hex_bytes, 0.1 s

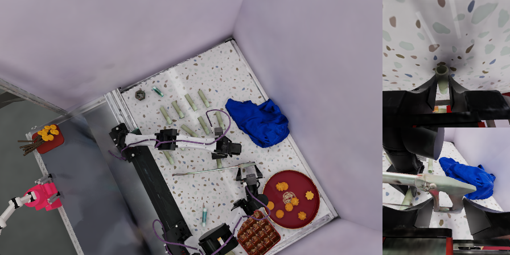R 280 1313 21, -13 11 99, 96 -22 15, 72. L 147 1416 71, 1 100 2, 99 -1 14, 25. Camera 1434, 0 99 16, 100 0 0

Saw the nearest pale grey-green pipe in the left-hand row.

7CF7ED8117F98097EFA898007FB800800800800FFF
